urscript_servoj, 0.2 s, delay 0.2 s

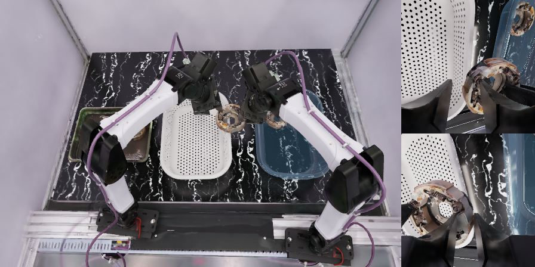R joints 37 101 93 -54 4 45, 325 -43 194, 43 23 -87, -10 -95 -29, 24. L joints -33 99 92 -52 -1 -49, 341 58 203, 45 -27 -85, 19 -90 38, 40. Camera -161 -2 973, 47 10 -88, 13 -99 -4
servoj([0.6418, 1.7589, 1.6309, -0.9384, 0.0760, 0.7940]) # right
rq_move(184) # right
servoj([-0.5766, 1.7363, 1.6095, -0.8995, -0.0190, -0.8556]) # left
rq_move(136) # left

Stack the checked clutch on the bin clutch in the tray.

servoj([0.6390, 1.7615, 1.6348, -0.9372, 0.0716, 0.7985]) # right
rq_move(255) # right
servoj([-0.5963, 1.7846, 1.6303, -0.9185, 0.0519, -0.7701]) # left
rq_move(135) # left
